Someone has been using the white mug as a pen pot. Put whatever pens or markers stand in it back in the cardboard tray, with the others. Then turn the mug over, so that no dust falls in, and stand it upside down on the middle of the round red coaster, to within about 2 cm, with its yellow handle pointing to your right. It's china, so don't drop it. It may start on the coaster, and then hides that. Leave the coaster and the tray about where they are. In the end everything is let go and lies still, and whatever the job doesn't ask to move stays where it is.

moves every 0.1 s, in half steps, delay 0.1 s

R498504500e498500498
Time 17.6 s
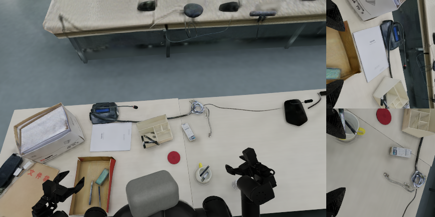C561 R590776314473583549588500548093e586754216 L372775296525558578595502468093e414757188

R496514497e496500491
R491528494499500496500e490498480
R484542489e486496469
R472552485499498496500e481494460
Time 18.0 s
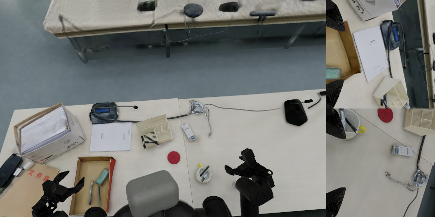C561 R590779314475583549588498548093e584753213 L372775296525558578595502468093e414757188

R469558480499500496500e476490453
R464560477499500496500e473488448
R460560472499502496500e472484446
R455558469500504498500e470478442
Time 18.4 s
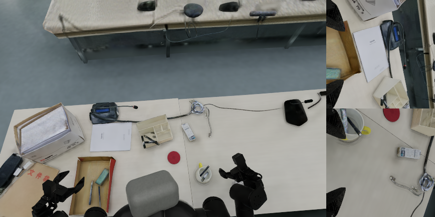C561 R584791311479584550588494547093e580751204 L372775296525558578595502468093e414757188

R451552466502506500500e469474439
R454544465502508500500e468472443
R454538465502510500500e468470445
R458530466502512500500e468468451
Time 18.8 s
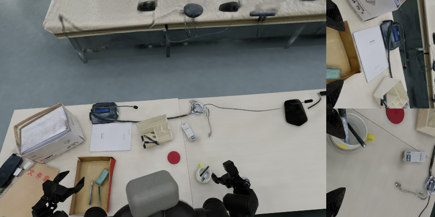C561 R576800306484583553590491542093e574746193 L372775296525558578595502468093e414757188

R462524466502512502500e472468456
R469518470502512502500e474470463
R477514473502512502500e479474470
R481508480500508502500e484480479
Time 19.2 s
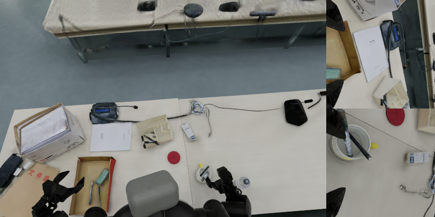C561 R570805300488582556594491533093e568741185 L372775296525558578595502468093e414757188

R488504488e490490488
R495502495e495494495
hold
hold
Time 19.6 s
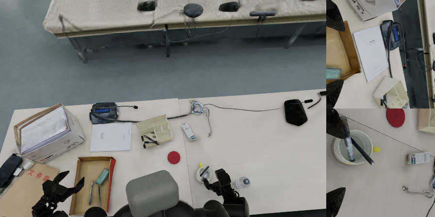C561 R568805298489582556595491531093e567739182 L372775296525558578595502468093e414757188

hold
hold
R500502500500502500460 L500498500500500500460
R500502502500502500460 L500496500500500500460
R500502502500500500460 L500496500500500500460
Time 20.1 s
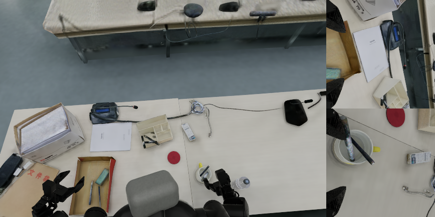C561 R568806298489582556595491530082e567739182 L372775296525558578595502468080e413757188

R500500502500500500460e510494500 L500498500500500500468e494492491
R500502500500500500468e511494498 L500498500500500500483e494492491
R502502498500500498478 L498500498500500502491
R504502501500500498488
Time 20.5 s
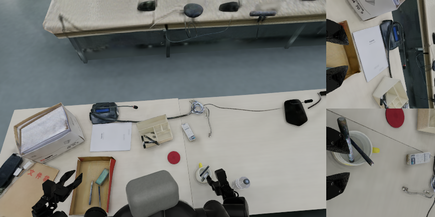C561 R567806299489582557595491530034e568738182 L372775296525558578595502468041e413756187

R500500500
hold
hold
hold
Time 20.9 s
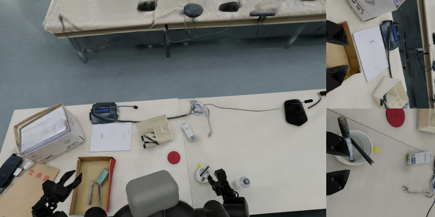C561 R567806298489582557595491530026e568738182 L372775296525558578595502468039e413756187

hold
hold
R497522514e504514513
R492560541e515542541
R488568551500496502500e517548550
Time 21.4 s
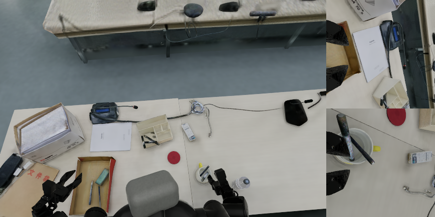C561 R568811302490582556595491530026e569741184 L372775296525558578595502468039e413756187

R490536531e509528530
R496508511
R497500504
hold
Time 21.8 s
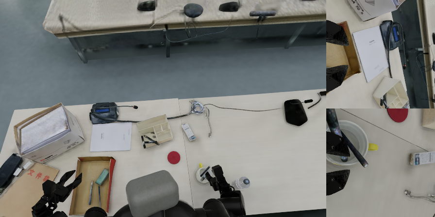C561 R566816305489582556594492532026e570745189 L372775296525558578595502468039e413756187

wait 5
R500500500500500500475
R500500500500500500475
R500500500500500500482
R500500500500502500494
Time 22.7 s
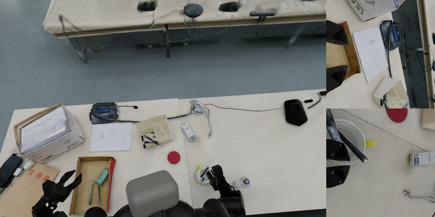C561 R566816306488582556594491532008e570745189 L372775296525558578595502468039e413756187

R500500500500502500494
R500500500500500500494
R500488498
R500476498
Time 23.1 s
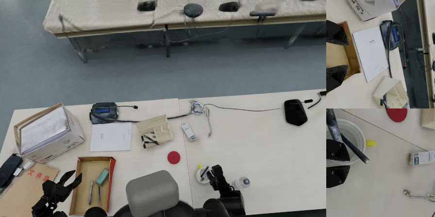C561 R566816305489582556595492531008e570745189 L372775296525558578595502468039e413756187

R499466504
R499462508
R499472506e522488500
R499484508e520490500
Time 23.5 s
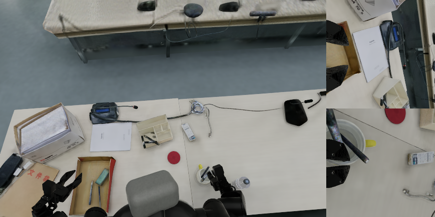C561 R566811305488582555595492531008e571745189 L372775296525558578595502468039e413756187

R504492503
R502494502
R502496502
R499496504
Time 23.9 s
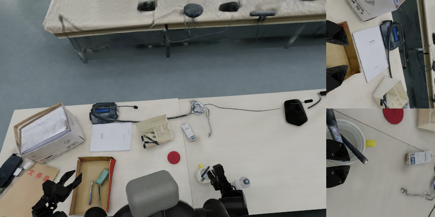C561 R566810305489582556595492531008e573744190 L372775296525558578595502468039e413756187

R499496504
R500496502
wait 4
R488500508502500502494e501504504
R458498527505496507494e506518522
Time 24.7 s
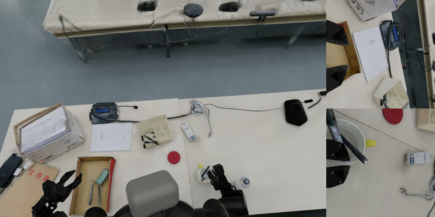C561 R566810305489582556595492531008e573745191 L372775296525558578595502468039e413756187

R415496551506490513494e515534548
R379494569507484520494e525548574
R353484578508478520494e529552595
R342480570507474518494e530550611
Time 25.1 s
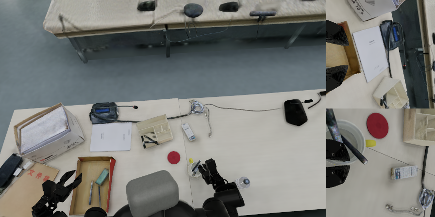C561 R548809316477578558592499538008e577750201 L372775296525558578595502468039e413756187

R337476557504468513494e533542626
R348478539501464504494e533532637
R374480523501464496494e533516637
R405490507500464490494e531500626
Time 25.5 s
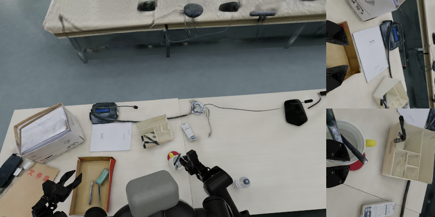C561 R518805325459575552582504557008e583757224 L372775296525558578595502468039e413756187

R437498498501468484494e529488615
R467506494500474480494e526480601
R487508493500478480494e521478585
R500506498501484482494e515480562
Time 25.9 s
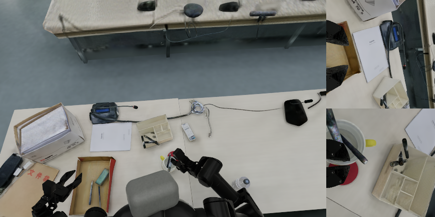C561 R506805324458580543568496573008e589756245 L372775296525558578595502468039e413756187

R504504501500492488494e507486538
R502502500499496496494e503494517
hold
hold
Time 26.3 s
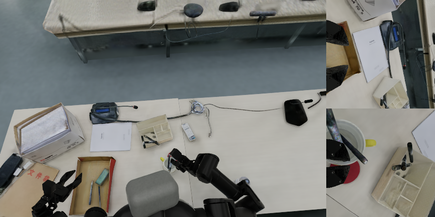C561 R506805324461583541563492577008e591753253 L372775296525558578595502468039e413756187

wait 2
L505502505500502498500e497502504
L522504522503504493500e494506511
L548508550507510487500e490510521
L574510571510516481500e484516532
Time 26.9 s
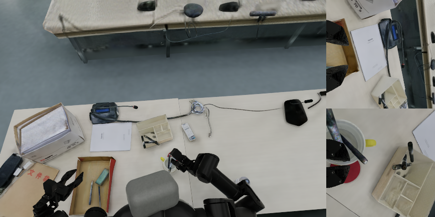C561 R507806324461583541563491577008e591753253 L375775299528556578594500466039e412757189

L598512586511522476500e482520541
L620510596511524472500e480522551
L644508600510528469500e479522557
L665506594508532469500e478522561
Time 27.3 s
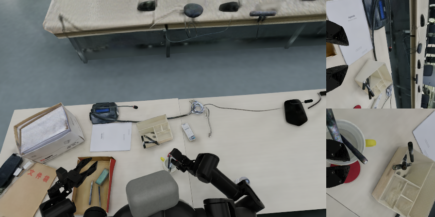C561 R507806324461583541563492577008e591753253 L395777316548543577587487453039e409760197

L678506582504534468500e478518565
L687506566500536469500e477516567
L690508548495536473500e479512567
L690514528492536476500e480510565
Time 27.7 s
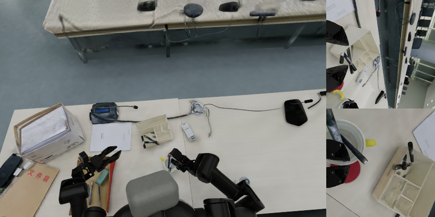C561 R507806324461583541563492577008e591753253 L435778333574526562567469432039e404764211

L684520508490534480500e480506561
L671528489485534485500e481502559
L654534472482532488500e481500557
L633538462483528493500e483498550
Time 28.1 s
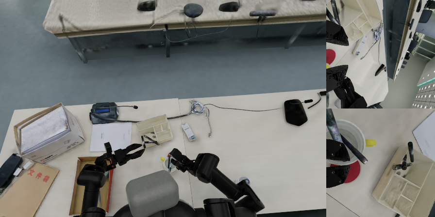C561 R507806324461583541563492577008e591753253 L466781333587520544548456424039e401765221

L612544456482524497500e486496542
L590542456484522501500e487496538
L567538458486518501500e488494530
L547532466489512502500e490496521
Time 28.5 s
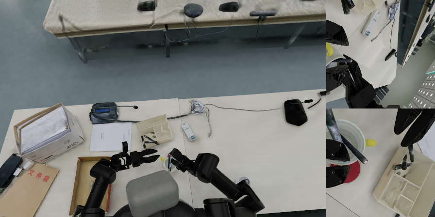C561 R507806324461583541563492577008e591753253 L487789325594522527535446423039e398764229

L524522478493508503500e494498511
L510508492e497498507
L502504498
L500504498
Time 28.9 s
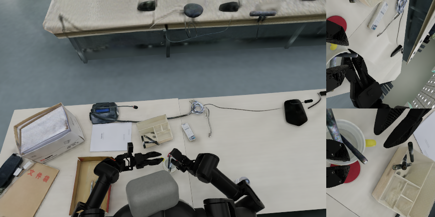C561 R507806324461583541563492577008e591753253 L491792322595524522532444424039e397764232

L500504498
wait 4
L522508504e515506507
L567520513e543518522
L585518514e552520526
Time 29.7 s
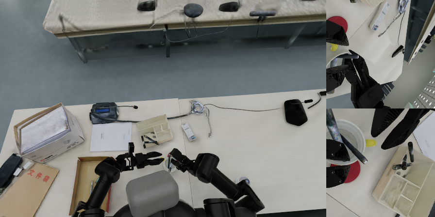C561 R507806324461583541563492577008e591753253 L494794323594525522533444424039e399764233

L554504504e532512516
L516498503
hold
hold
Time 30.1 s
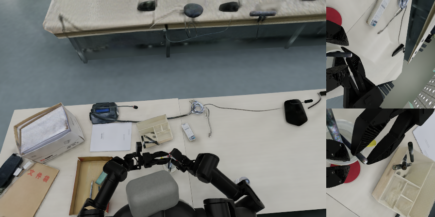C561 R507806324461583541563492577008e591753253 L503795323595524521531443424039e404767236

hold
hold
L504500503500498500462
L506502503500498500462
L504502501500500500472
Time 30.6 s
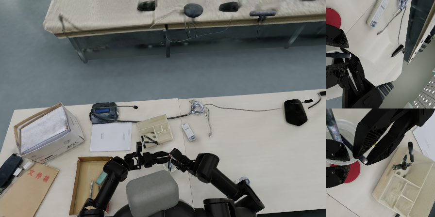C561 R507806324461583541563492577008e591753253 L503795324594524522532443424020e405767236

L500502498500500500491
L500500498500500500491
L500500498500500500491
L499484506e501500506
L496440524499498496491e503498517
L491388537500496492491e504498531
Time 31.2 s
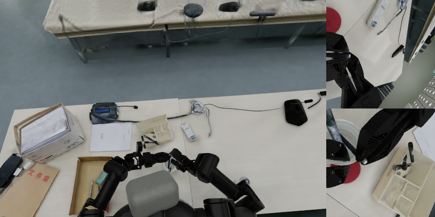C561 R507806324461583541563492577008e591753253 L504794325594524522532442425011e405767237

L487360536503498493491e505496538
L486370520505500495491e503496537
L490412508505500497491e501496525
L495460503e502498511
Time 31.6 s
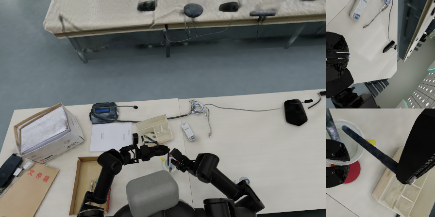C561 R507806324461583541563492577008e591753253 L502771329595520523530441425011e406766243

L498490502
hold
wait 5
L484508501499500504491e490496500
L437536500493498515491e460486497
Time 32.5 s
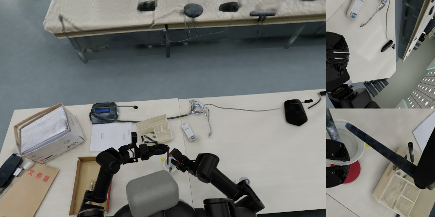C561 R507806324461583541563492577008e591753253 L501768329595520523530442425011e404765244

L373568503488494530491e422468492
L316582502486490542491e395448486
L279574495483486550491e381430482
L264552486482486554491e382414480
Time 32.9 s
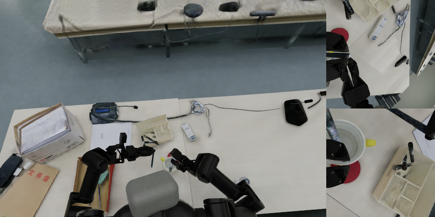C561 R507806324461583541563492577008e591753253 L474781328587543523546443432011e390758242

L267524483484486552491e392404482
L297498478487488546491e412406483
L341486482491490537491e436420486
L405486486496494524491e461448491
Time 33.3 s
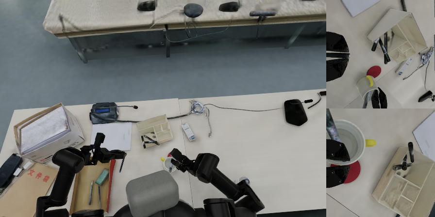C561 R507806324461583541563492577008e591753253 L428784324564573524570457443011e370741239

L460494495498498510491e485478495
L491500496
hold
hold
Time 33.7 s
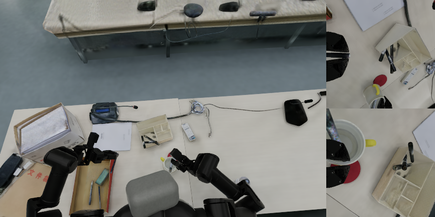C561 R507806324461583541563492577008e591753253 L423783323560576524573460444011e367736238

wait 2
L475532501497494507491e498498500
L413608500486484530491e494492499
L333688479473474556491e490484500
L280716438466474571491e488482498
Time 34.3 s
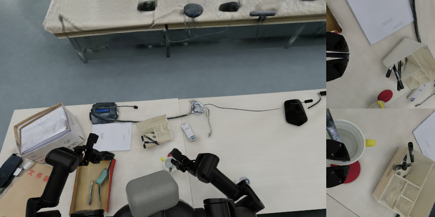C561 R507806324461583541563492577008e591753253 L410798324546586524582469453011e366735238

L273684410468480571491e489482496
L338614421476490550491e493488497
L430546458488496520491e496494499
L487508492
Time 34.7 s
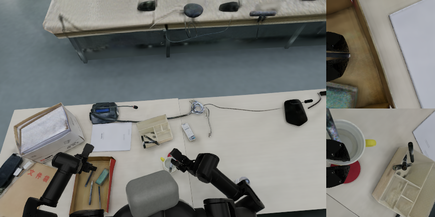C561 R507806324461583541563492577008e591753253 L372829309504600509594499466011e364732237

hold
hold
hold
L500492502502500502529
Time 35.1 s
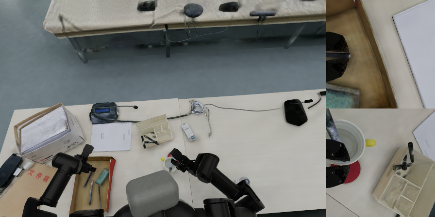C561 R507806324461583541563492577008e591753253 L372829309504599509594499467011e364732237

L500484502500500500529
L500488500500502500524
L498496502500500500510
hold
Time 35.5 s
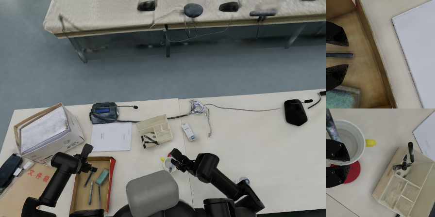C561 R507806324461583541563492577008e591753253 L372826310504599510594500466037e364731237

hold
hold
hold
L506500501e500502500
L514496503502498498500e500502498
